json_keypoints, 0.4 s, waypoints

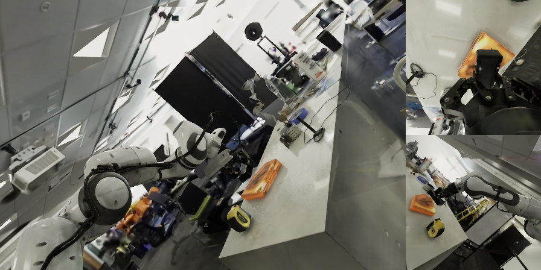R 769 303 110, 29 14 -95, -45 89 0, 49. Camera 200 -521 405, 56 83 -6, 53 -41 -74
{"arm": {"points": [734.7, 286.2, 224.1, 784.7, 272.7, 110.5, 753.4, 333.9, 110.3]}}

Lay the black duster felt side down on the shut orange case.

{"arm": {"points": [760.6, 299.1, 181.9, 800.4, 299.6, 67.8, 789.8, 326.1, 67.9]}}
